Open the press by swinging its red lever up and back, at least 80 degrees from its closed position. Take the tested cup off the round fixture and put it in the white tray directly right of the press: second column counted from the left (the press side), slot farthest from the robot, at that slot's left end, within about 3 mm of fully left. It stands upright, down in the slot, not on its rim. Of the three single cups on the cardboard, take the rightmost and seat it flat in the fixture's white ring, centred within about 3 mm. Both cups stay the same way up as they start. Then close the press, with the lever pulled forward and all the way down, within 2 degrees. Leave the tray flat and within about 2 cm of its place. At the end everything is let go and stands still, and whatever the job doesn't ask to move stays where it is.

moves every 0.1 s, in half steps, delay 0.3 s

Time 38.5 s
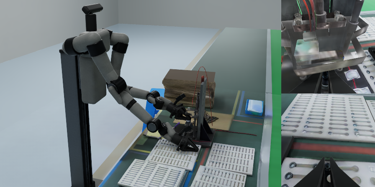C520 R575713621588541476474500403008e470640660 L570692668578534448445500417008e460661738

R497506497 L498506501
R497506497 L498506501
R497504497 L498504501
R497506499 L498504501
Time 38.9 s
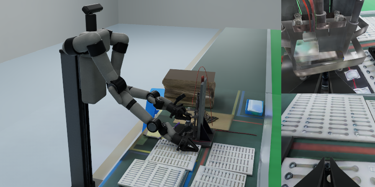C520 R575713620588541475473499404008e470640660 L570692668578534448445500417008e460661738

R497504497 L498506501
R497504499 L498504501
R497504499 L498504501
L499504503
L499504503
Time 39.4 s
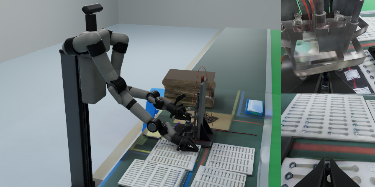C520 R575713620588541475473499404008e470640660 L570692668578534448445500417008e460661738

L499504503
L501504502
L501504502
hold
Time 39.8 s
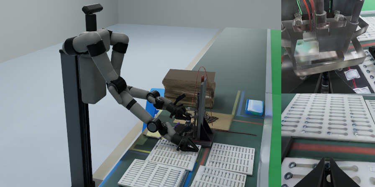C520 R575713620588541475473499404008e470640659 L570692668578534448445499417008e460661738

Re496506508
Re496506508
hold
hold
